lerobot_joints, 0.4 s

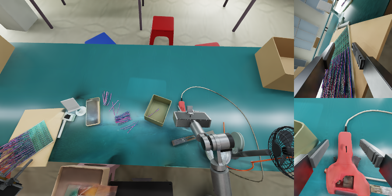R joints 128 -87 -100 -80 1 72 11, 605 -270 68, 72 -1 -69, -2 -100 0, 57. L joints -45 3 142 -87 111 80 -123, 326 566 52, 88 -37 -30, -43 -36 -83, 32. Camera 334 -58 767, 43 1 -90, 0 -100 -1
{"right_j1.pos": 128.5, "right_j2.pos": -86.9, "right_j3.pos": -100.4, "right_j4.pos": -80.4, "right_j5.pos": 1.0, "right_j6.pos": 72.2, "right_j7.pos": 11.3, "right_grip.pos": 62, "left_j1.pos": -45.3, "left_j2.pos": 3.2, "left_j3.pos": 141.6, "left_j4.pos": -87.4, "left_j5.pos": 111.0, "left_j6.pos": 80.4, "left_j7.pos": -122.5, "left_grip.pos": 35}

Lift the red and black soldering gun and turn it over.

{"right_j1.pos": 128.5, "right_j2.pos": -86.9, "right_j3.pos": -100.4, "right_j4.pos": -80.4, "right_j5.pos": 1.0, "right_j6.pos": 72.2, "right_j7.pos": 11.3, "right_grip.pos": 62, "left_j1.pos": -44.1, "left_j2.pos": 3.6, "left_j3.pos": 144.1, "left_j4.pos": -90.9, "left_j5.pos": 110.0, "left_j6.pos": 83.1, "left_j7.pos": -117.9, "left_grip.pos": 35}
